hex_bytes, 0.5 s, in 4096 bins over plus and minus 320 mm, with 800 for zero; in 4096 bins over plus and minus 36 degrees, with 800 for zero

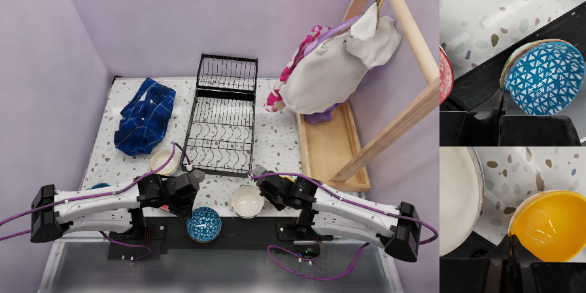R 204 887 278, -15 91 38, 69 -18 70, 4. L -104 863 218, 37 92 12, 86 -29 -42, 2. Camera 944, 0 87 49, 100 0 0

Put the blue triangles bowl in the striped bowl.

8048057F87FB824808A807F980B8057E17ED7FDFFF
